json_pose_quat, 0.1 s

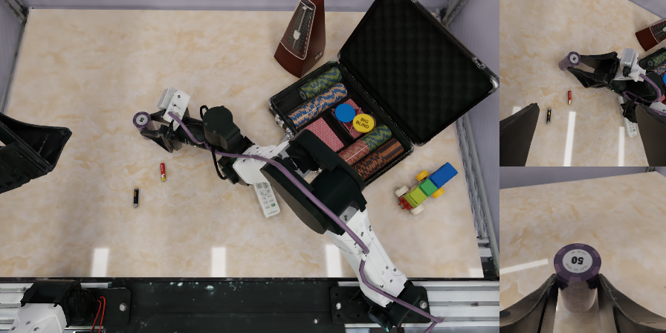R 376 182 75, 30 95 4, 95 -30 0, 38. L 236 265 322, 89 -14 -44, 10 -88 47, 93. Camera 45 -30 779, 31 -1 -95, -1 -100 1
{"right": {"position": [0.376, 0.182, 0.075], "rotation": [0.428, -0.558, -0.410, -0.581], "gripper": 0.038}, "left": {"position": [0.236, 0.265, 0.322], "rotation": [0.184, 0.831, 0.167, 0.498], "gripper": 0.093}}

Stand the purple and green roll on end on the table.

{"right": {"position": [0.375, 0.182, 0.045], "rotation": [0.428, -0.569, -0.410, -0.570], "gripper": 0.000}}
